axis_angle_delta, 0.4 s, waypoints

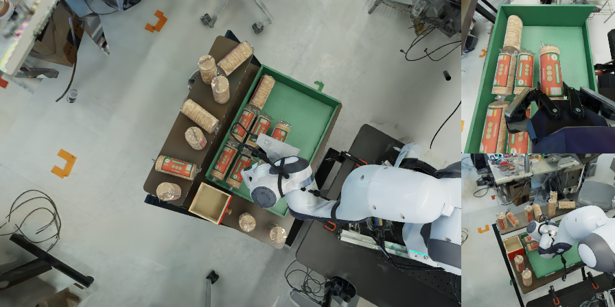R 603 21 84, 9 -53 -85, -99 -15 -1, 55. Camera 655 237 1225, 6 -11 -99, -85 -52 0

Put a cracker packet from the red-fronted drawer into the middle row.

position: 1.0 -0.5 -3.7; rotation: -0.86 0.41 -0.30 2.0; gripper: 1.5
